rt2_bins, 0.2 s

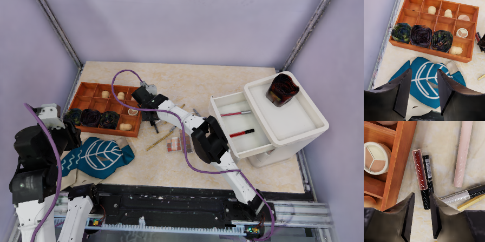R 399 129 34, 50 23 -83, 23 -96 -13, 25. L 198 346 261, 89 16 -43, 17 -99 0, 40. Camera -107 -40 894, 50 1 -87, 4 -100 1

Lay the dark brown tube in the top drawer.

0 128 128 128 127 128 128 187 128 128 128 128 128 128 141
